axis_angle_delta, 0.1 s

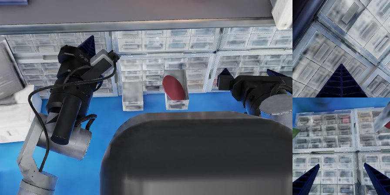R 508 -252 240, 83 -6 -56, 7 100 0, 103. L 597 130 281, 97 -24 0, -15 -63 -76, 0. Camera -24 21 944, 55 -2 -83, -4 -100 0

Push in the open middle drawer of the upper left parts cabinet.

right position: 0.0 0.0 0.0; rotation: 0.91 0.41 0.07 0.1; gripper: 10.3
left position: -1.2 0.0 -0.1; rotation: 0.79 0.02 -0.62 0.9
